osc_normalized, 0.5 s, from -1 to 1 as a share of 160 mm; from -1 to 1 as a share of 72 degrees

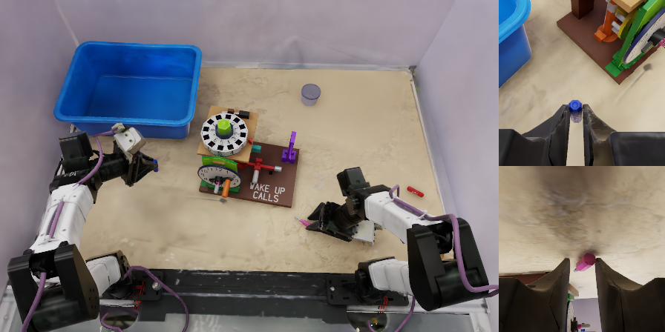R 174 -184 14, 3 29 -96, -97 24 5, 24. L 283 245 146, 57 -72 -39, -78 -62 0, 13. Camera -158 -1 963, 47 0 -88, 2 -100 2

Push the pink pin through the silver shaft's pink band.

[0.007, 0.002, 0.002, -0.004, -0.006, -0.002, 0.53, 0.000, 0.000, 0.000, 0.000, 0.000, 0.000, 1.00]
